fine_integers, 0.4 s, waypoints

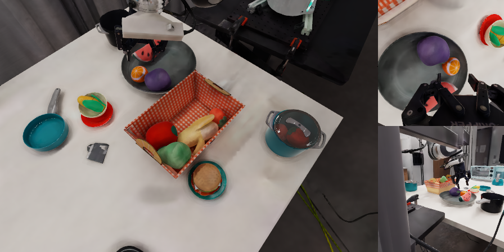R 514 -264 89, 20 -19 -96, 71 -65 27, 66. Camera 811 119 550, -37 -26 -89, -56 83 0
51358,-26389,8939,26393,11635,1518,6636

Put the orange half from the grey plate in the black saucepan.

52871,-27454,3325,26370,11502,1541,7023
